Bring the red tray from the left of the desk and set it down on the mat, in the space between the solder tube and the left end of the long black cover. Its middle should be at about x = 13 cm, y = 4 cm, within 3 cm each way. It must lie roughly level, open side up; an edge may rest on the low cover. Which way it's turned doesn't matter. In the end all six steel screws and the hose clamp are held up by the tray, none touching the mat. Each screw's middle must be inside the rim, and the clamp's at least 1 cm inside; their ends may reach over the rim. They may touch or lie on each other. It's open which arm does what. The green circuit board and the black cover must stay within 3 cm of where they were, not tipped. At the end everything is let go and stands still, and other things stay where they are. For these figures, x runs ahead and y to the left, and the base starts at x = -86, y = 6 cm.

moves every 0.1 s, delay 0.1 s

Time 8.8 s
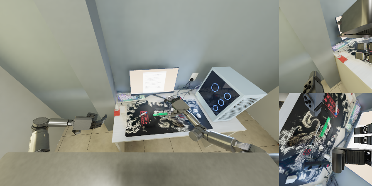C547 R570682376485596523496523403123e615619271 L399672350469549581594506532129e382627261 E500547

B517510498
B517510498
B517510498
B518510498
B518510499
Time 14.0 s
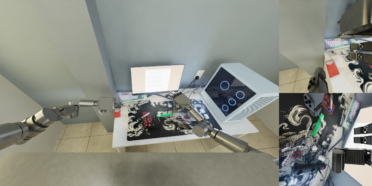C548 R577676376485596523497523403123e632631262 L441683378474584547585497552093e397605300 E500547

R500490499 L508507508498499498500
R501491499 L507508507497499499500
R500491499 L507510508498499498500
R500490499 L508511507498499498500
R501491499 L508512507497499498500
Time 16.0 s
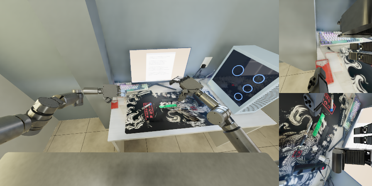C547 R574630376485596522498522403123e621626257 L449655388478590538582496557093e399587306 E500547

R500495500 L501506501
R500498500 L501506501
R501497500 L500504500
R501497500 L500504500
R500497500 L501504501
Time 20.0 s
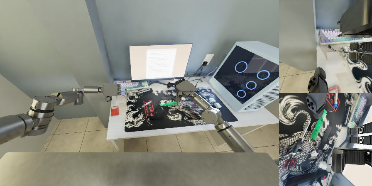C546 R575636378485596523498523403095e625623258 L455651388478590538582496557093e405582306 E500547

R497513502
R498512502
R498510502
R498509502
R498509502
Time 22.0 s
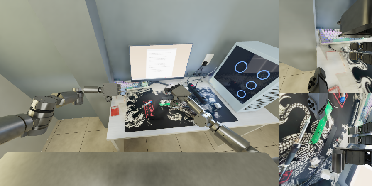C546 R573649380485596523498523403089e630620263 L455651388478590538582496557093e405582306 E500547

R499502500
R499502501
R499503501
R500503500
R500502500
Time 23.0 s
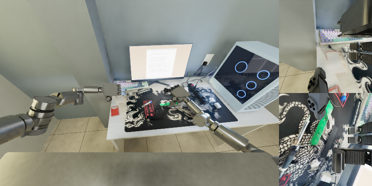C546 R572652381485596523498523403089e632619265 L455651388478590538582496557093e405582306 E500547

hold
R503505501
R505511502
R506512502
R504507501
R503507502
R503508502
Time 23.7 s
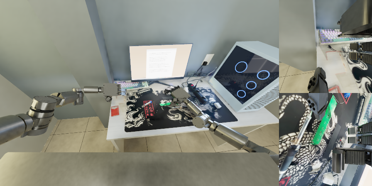C546 R574656382484596523498523403089e634616268 L455651388478590538582496557093e405582306 E500547

R504508502
R503507502e506493509
R503506501e506493509
R503504504
R501502506
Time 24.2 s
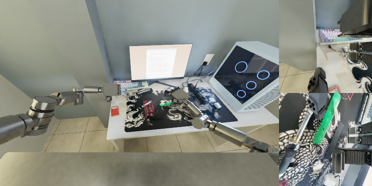C546 R575659382485596523498523403089e636614271 L455651388478590538582496557093e405582306 E500547

R500501506
R500501504
R500500503
R500500504
R500500504e502493509
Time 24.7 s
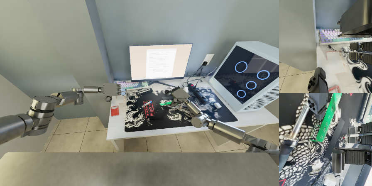C546 R577660385485596523498523403089e635612273 L455651388478590538582496557093e405582306 E500547

R500500503e503493509
R500500503
R500501503
R500500502
R500500502
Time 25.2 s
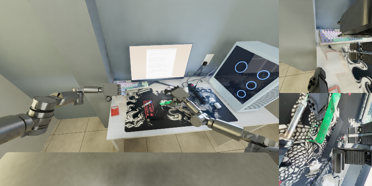C546 R576660386485596523498523403089e635610277 L455651388478590538582496557093e405582306 E500547

R500500502
R500500503
R499501503
R500500503
R500500502
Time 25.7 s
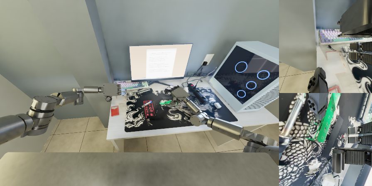C546 R576660388485596523498523403089e635610278 L455651388478590538582496557093e405582306 E500547

R500500502
R500500503
R500500502
hold
hold
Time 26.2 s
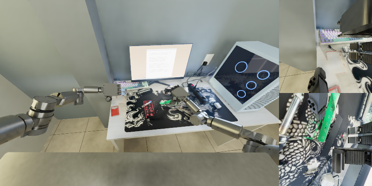C546 R577660389485596523497523403089e635609278 L455651388478590538582496557093e405582306 E500547

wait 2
R497498498
R494495495
R495486494
R499479494
R508481496498500499500
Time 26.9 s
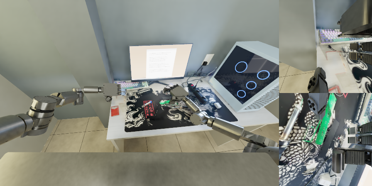C546 R574653387485596524498524403089e635611275 L455651388478590538582496557093e405582306 E500547

R516487497496501497500
R517494499495502497491
R513500498495502498491
R513501499496502498500
R511501499496502499500e486511491
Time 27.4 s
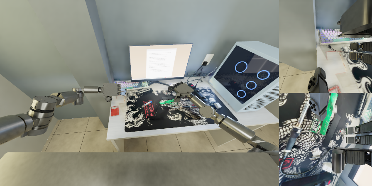C546 R583651387493598518496518402077e636613270 L455651388478590538582496557093e405582306 E500547

R512501499496502498500e462520487
R516502500497502494500e465515492
R509501498496501500500
R510501500497501498500
R512500500497502497494e489502501
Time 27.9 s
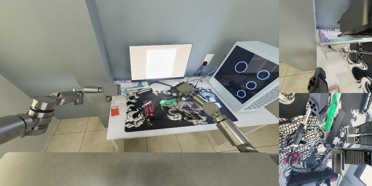C546 R589651386496599511494511401077e623620266 L455651388478590538582496557093e405582306 E500547

R514500501497502497495
R514501501497501497500
R515500500497502497500
R514500500496502497500e492500503
R514501500496502496500
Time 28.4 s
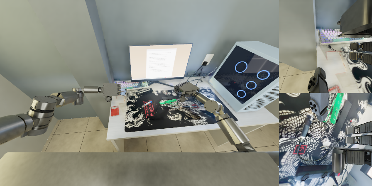C546 R597651386502600505491505401072e621620267 L455651388478590538582496557093e405582306 E500547

R514500501497502497500
R513500501497501497500
R513500501497501497493
R514500500497502497493
R514501500497502497500
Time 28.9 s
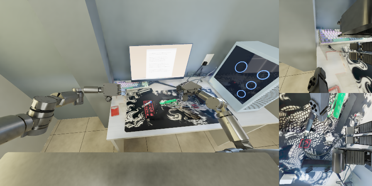C546 R602651387507600500488500401067e619619269 L455651388478590538582496557093e405582306 E500547

R514501501497502497500
R514500501496502497500
R515500500496502497500
R515500500497502497500
R513500500497501497500
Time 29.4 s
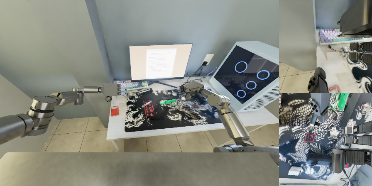C546 R610651387512599493485495401064e619617272 L455651388478590538582496557093e405582306 E500547

R513501500497501497495
R514501501497502497495
R513501501496502497500
R512501501497502497500
R511501500497501497500
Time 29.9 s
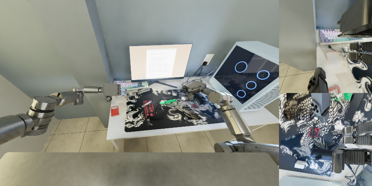C546 R616651387517598487482490402059e621615275 L455651388478590538582496557093e405582306 E500547

R510501500497501498500
R509500500498501498500
R508500500499501498500
R507501500498501498500
R506501500
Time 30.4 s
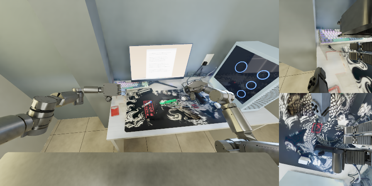C546 R621652387521596482479486403059e622613277 L455651388478590538582496557093e405582306 E500547

R506500501499501499500
R504501500
R502502500
R502503500
R502504500
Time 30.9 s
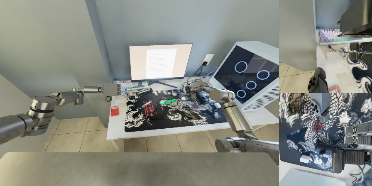C546 R624652387522596480478485404059e622612278 L455651388478590538582496557093e405582306 E500547

R502504500499500499500
R501504500
R501503500
R501503500
R501503500
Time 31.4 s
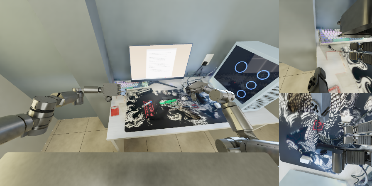C546 R624654387522595479477484404059e623612278 L455651388478590538582496557093e405582306 E500547

R501502500
R501502500
R501503500
R501503500
R501503500
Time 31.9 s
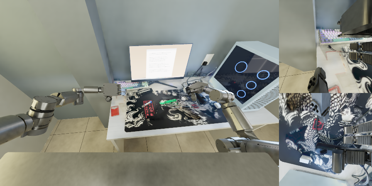C546 R625655387522595480477485404059e623612278 L455651388478590538582496557093e405582306 E500547

R501503500
R501503500499501500500
R501502500
hold
hold
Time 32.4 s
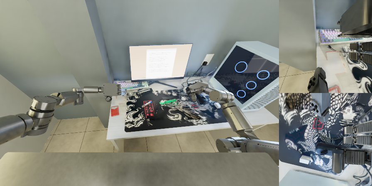C546 R626656387523595479477484404059e623612278 L455651388478590538582496557093e405582306 E500547

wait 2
R500501500
R500503500
R500503500
R500503501500501500500
R500503501
R500503500500501500500
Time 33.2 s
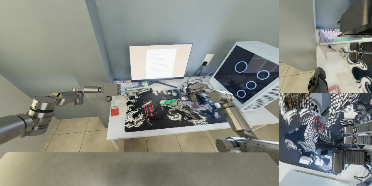C546 R626657387523595478476484404059e623612278 L455651388478590538582496557093e405582306 E500547

R500502500
R500503500500501500500
R500503500
R500503500500501500500
R500503500
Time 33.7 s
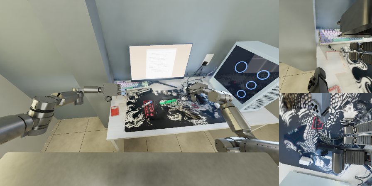C546 R626658388522595478474484405059e622612278 L455651388478590538582496557093e405582306 E500547

R500503501500501500500
R500503501
R500503500500501500500
R500502500
R500502500500501500500
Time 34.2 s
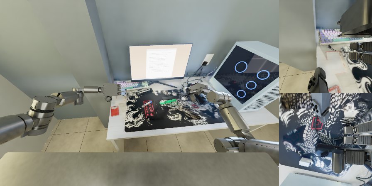C546 R626659388522595478473484405059e620613278 L455651388478590538582496557093e405582306 E500547

R500503500
R500503501500501499500
R501503501
R500503500500501500500
R500503500
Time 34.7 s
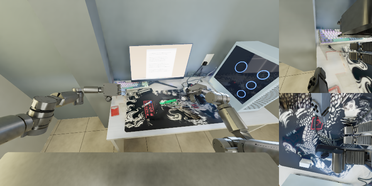C546 R627660388522595477471484406059e619613278 L455651388478590538582496557093e405582306 E500547

R500503500
R500502500
R500502500
R500503500
R500503500
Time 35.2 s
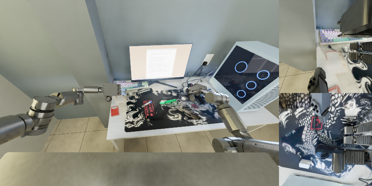C546 R627661388522595477471484406059e619613278 L455651388478590538582496557093e405582306 E500547

R500503500
R500502500
R500502500
R500502500
R500503500
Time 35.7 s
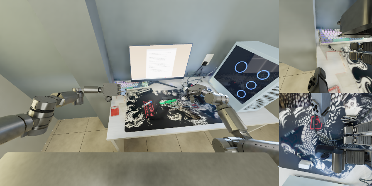C546 R627662388522595477470484406059e619613278 L455651388478590538582496557093e405582306 E500547

R500503500
R499503500
R500503500
R500500500
R500500500
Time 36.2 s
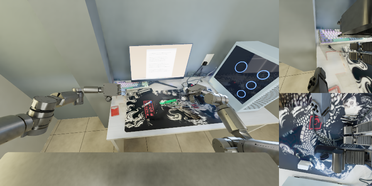C546 R627663389522595478470485406058e619613278 L455651388478590538582496557093e405582306 E500547

hold
hold
R499501499500497500500
R497501499500494500500
R496502499500493500500
R498503498500494500500
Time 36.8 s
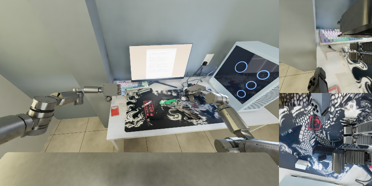C546 R625663389524595480478486404058e623612278 L455651388478590538582496557093e405582306 E500547

R498503497500494501500
R496502497500493501500
R495502497499493500500
R496502497499494500500
R496502496500494500500
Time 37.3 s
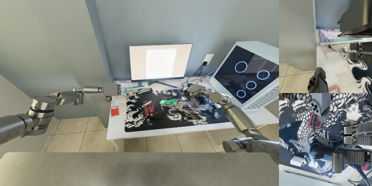C546 R625663388528595484489487402058e631609278 L455651388478590538582496557093e405582306 E500547

R495501496500493501500
R494501495499493501500
R494501494499494501500
R496502496500496500500
R496502496500498500500
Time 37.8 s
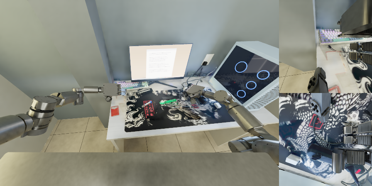C546 R623663386530595487499487401058e635607278 L455651388478590538582496557093e405582306 E500547

R495501496499498501500
R495502495499497501500
R496502496
R497502496500498500500
R497502496
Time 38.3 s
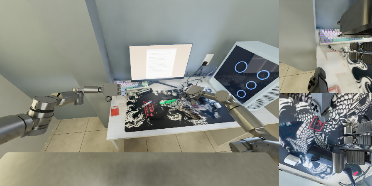C546 R621663385530595489503487401058e636608277 L455651388478590538582496557093e405582306 E500547

R497502496
R498501497
R497502497
R497502497
R498501497
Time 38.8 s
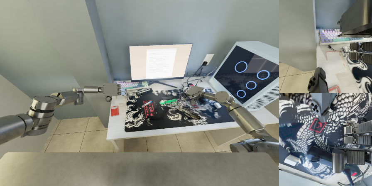C546 R620663384530595489504487401058e636608276 L455651388478590538582496557093e405582306 E500547

R498501497
R497502497
R498502497
R498502498
R498502498
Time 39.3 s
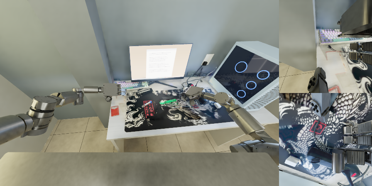C546 R619663383530595489504487401058e636609275 L455651388478590538582496557093e405582306 E500547

R497502497
R497501497
R498501498
R499502498
R500502498
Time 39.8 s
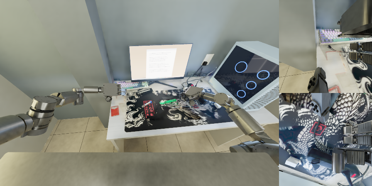C546 R619663382530595489504487401058e636610274 L455651388478590538582496557093e405582306 E500547

hold
R500500500
hold
hold
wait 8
R500495499
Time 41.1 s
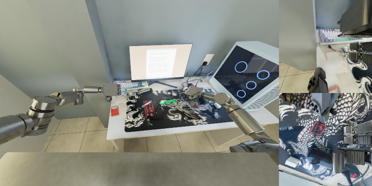C546 R619663382530595489504487401058e636610274 L455651388478590538582496557093e405582306 E500547

R500488499
R499491502501501499500
R499496506
R498499506500502499500
R498499505
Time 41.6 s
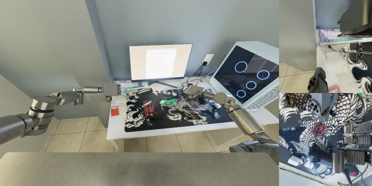C546 R617661382529595487503485401058e635610275 L455651388478590538582496557093e405582306 E500547

R499499505501502499500
R499499503
R499500503
R499500503500501500500
R499500504500502500500
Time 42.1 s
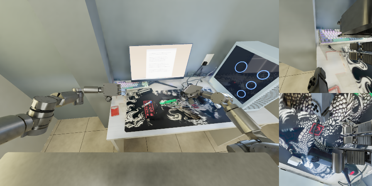C546 R617660384530595487500486401058e633610276 L455651388478590538582496557093e405582306 E500547

R499501503
R499500503500501499500
R500500503
R500500503501501500500
R499500502
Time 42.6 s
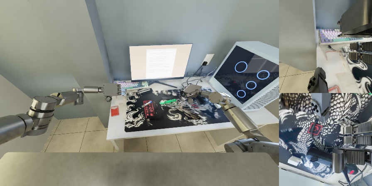C546 R616660386530594486498486401058e631610277 L455651388478590538582496557093e405582306 E500547

R499500502500501499500
R499500503
R499501503500501500500
R499501503
R499500502500501500500
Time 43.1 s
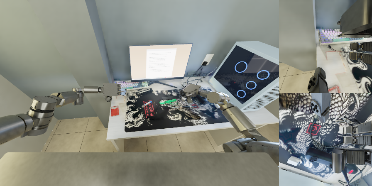C546 R616660387531594486497486401058e629611278 L455651388478590538582496557093e405582306 E500547

R500499502501502499500
R500500502
hold
hold
hold
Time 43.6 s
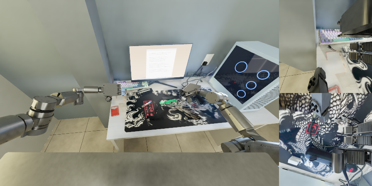C546 R616660388531594486495487401058e626612278 L455651388478590538582496557093e405582306 E500547

hold
R497501501500503502500
R493502502500507504500
R491502503500509504500
R491502503501509504500
R492502503501508504500
R495502502500505503500
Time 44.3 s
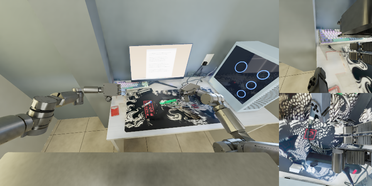C546 R612660389522596483482487402058e618614278 L455651388478590538582496557093e405582306 E500547

R495501502500505502500
R495501502500506503500
R494501502501506503500
R495501502501506503500
R495502502500505503500
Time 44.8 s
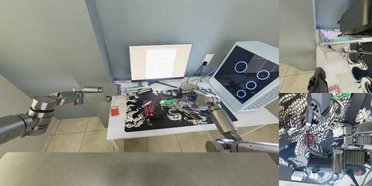C546 R610661390515597482473487405058e609615277 L455651388478590538582496557093e405582306 E500547

R497501501
R497500501500502501500e482498502
R497501501500504501500e478497502
R494501501500504503500
R496501501500503502500
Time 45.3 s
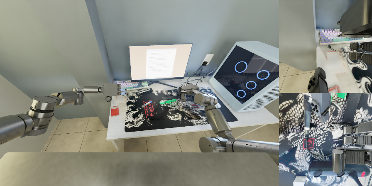C546 R608662390511598481467486407058e601615278 L455651388478590538582496557093e405582306 E500547

R497501501500503501500
R497500501501503501500
R497501501500503501500
R498501501500502501500e486495503
R498500501500502501500e486495503
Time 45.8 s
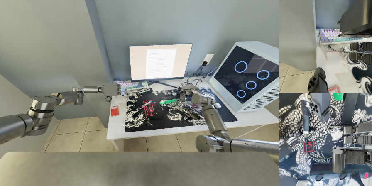C546 R607662391508598481462485409058e596614278 L455651388478590538582496557093e405582306 E500547

R496500501500503503500
R497501501500503501500
R497501501500502501500
R497501501500502501500
R498501501501503501500
